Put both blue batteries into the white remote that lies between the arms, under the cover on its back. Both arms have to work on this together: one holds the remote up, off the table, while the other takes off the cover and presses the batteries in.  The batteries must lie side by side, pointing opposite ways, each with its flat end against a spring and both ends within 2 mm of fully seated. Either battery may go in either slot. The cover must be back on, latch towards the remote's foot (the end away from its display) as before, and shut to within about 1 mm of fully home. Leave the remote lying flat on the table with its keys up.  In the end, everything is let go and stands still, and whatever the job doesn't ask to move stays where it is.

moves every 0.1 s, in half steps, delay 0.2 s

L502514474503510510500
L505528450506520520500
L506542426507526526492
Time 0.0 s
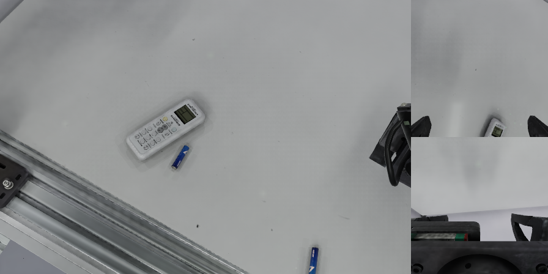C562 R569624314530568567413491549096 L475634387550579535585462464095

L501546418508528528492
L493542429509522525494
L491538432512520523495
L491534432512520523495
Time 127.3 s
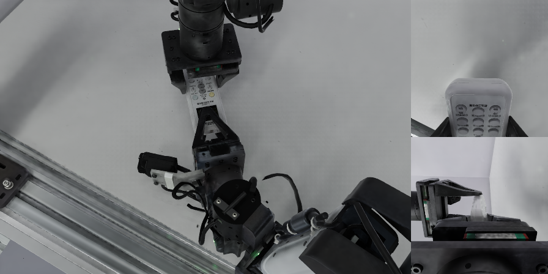C562 R502653341481502598502600498022 L499653354499600499598501518050

hold
hold
hold
R500496500
R500496500
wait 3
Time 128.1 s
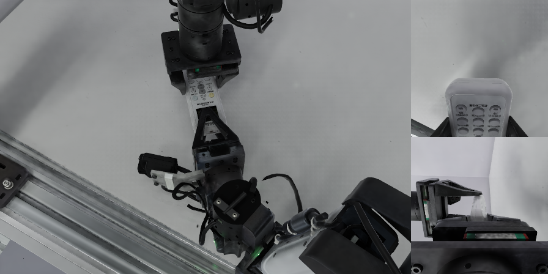C562 R502653341480502598502600498022 L499653354499600499598501518050

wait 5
R500496500501500502531
R500496500501500502531
R500498500501500502529
hold
R500506500
R500508500
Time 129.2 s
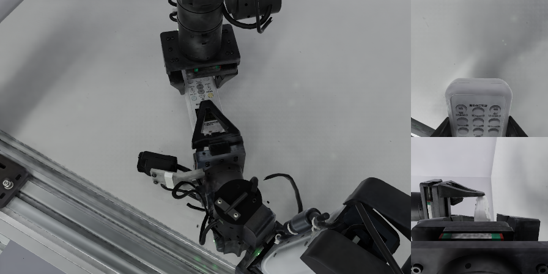C562 R502651341480501598501600499052 L499653354499600499598501518050

R500508500
R505508475 L500500509
R509508450 L500500516
R517502425495502498500 L498502526
R514484411493500499500 L497506533
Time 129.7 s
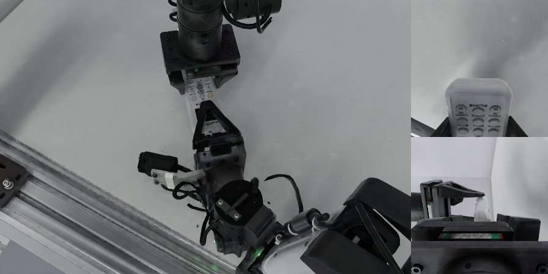C562 R503652340481502598502600499052 L499653354499600499598502518050

R510474429495502503500 L498508530
R513464436482504501500 L500534525
R519472438468506495500 L502560521
R520490444464504488500 L503566519
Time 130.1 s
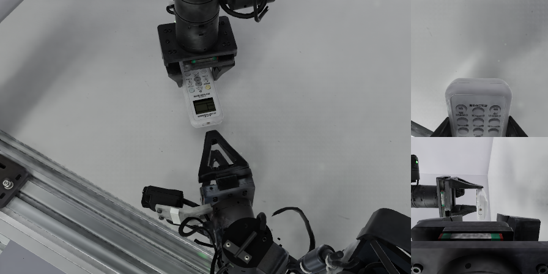C562 R504651328479504598503600496052 L498653357499600499598502520050

R518498440461504487500 L509568518
R519526447457502480500 L517566516
R522550447455502472500 L517568511
R522546452461502473500 L515566510
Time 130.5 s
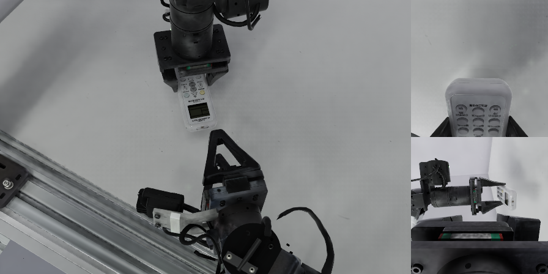C562 R505637319479512597496599487052 L496660359498600498598502519050

R520544465470504478500 L514556509
R514542479478504480500 L512552509
R509534491485504485500 L511550508
R504522498492504489500 L508552507
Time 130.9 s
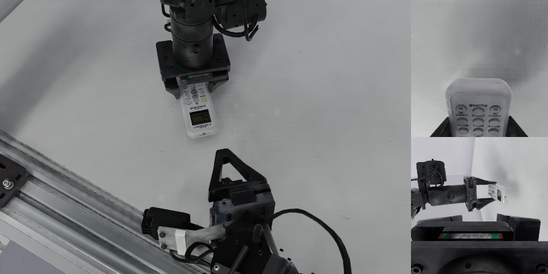C562 R507639313479528594503596472052 L497665359500600499598500519050

R500512500496502493500 L506550506
R498506501497502495500 L506550506
R496506502497502495500 L506548506
R496504502 L506548506
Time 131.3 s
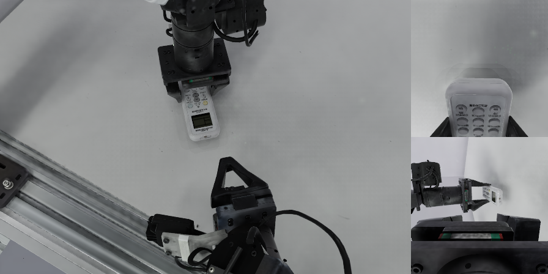C562 R508641312481532593506595468052 L497667359500600499598500519050

R498506501 L503548505
R500510500 L503542505
R502512499 L503538505
R500510500 L503534505
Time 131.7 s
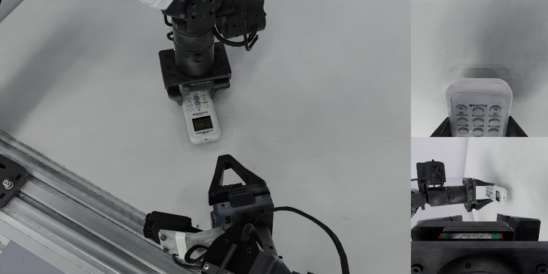C562 R508641312482533593506595468052 L497670360501600499598500519050

R500508500 L503534505
R498506501 L501534506
L500534504
L500528504
